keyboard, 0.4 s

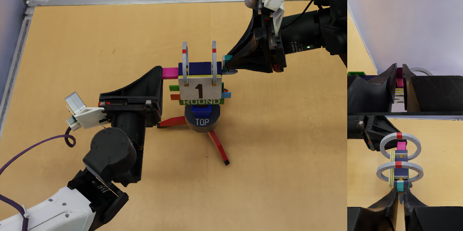R 38 570 375, -96 26 2, 1 -1 100, 10. L -98 608 377, 6 -2 100, -1 -100 -2, 11. Camera 854, -9 90 43, 99 10 0

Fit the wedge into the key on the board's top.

R> a1 f12 s1 x10 L> x11
